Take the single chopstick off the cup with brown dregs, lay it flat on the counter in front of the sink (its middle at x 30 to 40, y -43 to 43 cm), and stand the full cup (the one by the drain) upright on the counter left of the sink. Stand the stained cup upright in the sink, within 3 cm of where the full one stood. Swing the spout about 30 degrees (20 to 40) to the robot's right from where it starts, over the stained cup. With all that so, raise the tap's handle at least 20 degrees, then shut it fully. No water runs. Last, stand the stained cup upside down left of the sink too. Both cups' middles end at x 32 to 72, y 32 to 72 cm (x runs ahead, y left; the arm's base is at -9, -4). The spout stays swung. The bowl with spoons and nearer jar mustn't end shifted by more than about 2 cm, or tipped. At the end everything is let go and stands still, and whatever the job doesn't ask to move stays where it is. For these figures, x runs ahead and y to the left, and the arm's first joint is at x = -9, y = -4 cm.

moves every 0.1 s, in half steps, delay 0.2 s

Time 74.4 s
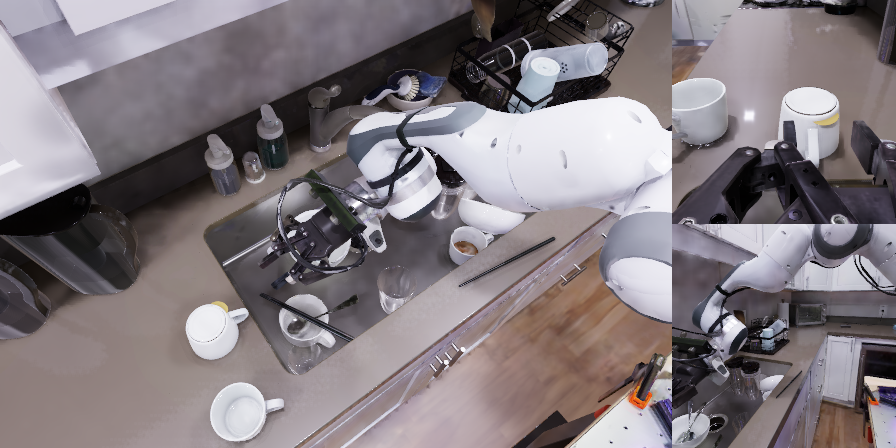C558 R468677338421526445443502582045e581581307

R495500503
hold
hold
hold
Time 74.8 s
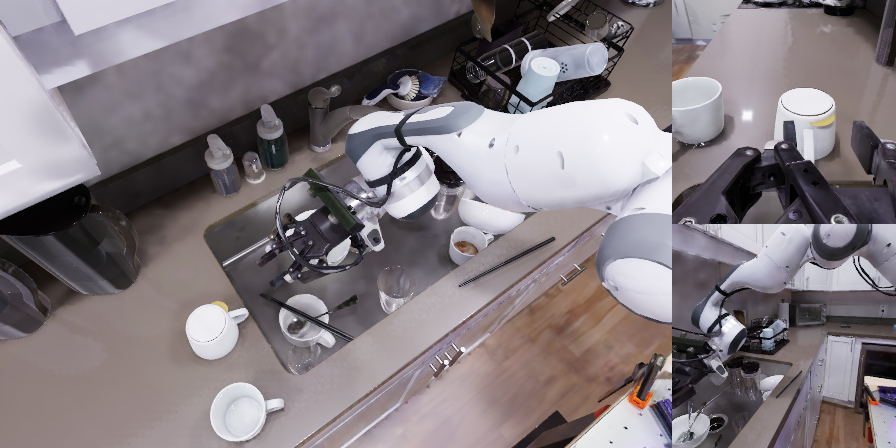C558 R467677338421526445443500582045e581582307

hold
hold
hold
hold
